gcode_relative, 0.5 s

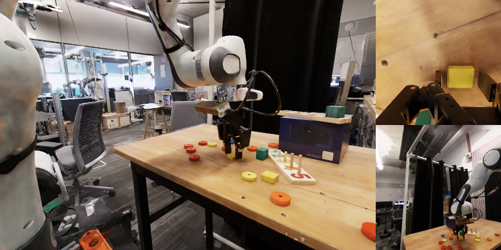R 536 37 18, 3 -2 -100, 28 96 -1, 48. Camera 65 -305 231, 63 75 -20, 76 -65 -3

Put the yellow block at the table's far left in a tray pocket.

G91 G1 X0.6 Y0.5 Z-0.2 A0.0 B-0.1 C-0.1 S48.0
